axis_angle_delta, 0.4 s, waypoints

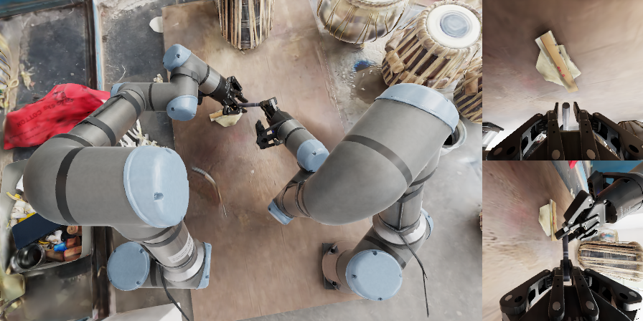R 508 -42 89, 74 40 -55, 51 19 84, 13. L 520 28 61, -5 -58 -82, 100 -8 0, 36. Camera 82 -3 968, 26 4 -97, 3 -100 -3

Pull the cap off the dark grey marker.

right position: 0.0 0.0 0.0; rotation: -0.17 0.95 0.27 0.1; gripper: 0.0
left position: -0.1 -0.1 -0.1; gripper: 0.0
